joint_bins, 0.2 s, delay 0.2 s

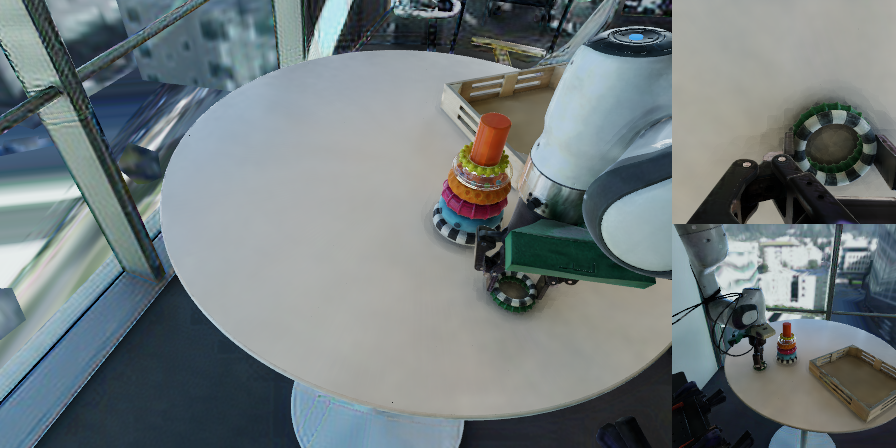R joints 7 28 4 -135 -6 164 58, 487 103 17, 0 0 -100, 64 77 0, 61. Camera 276 494 524, 61 -33 -72, -47 -88 0

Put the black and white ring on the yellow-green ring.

125 107 130 133 134 102 122 59
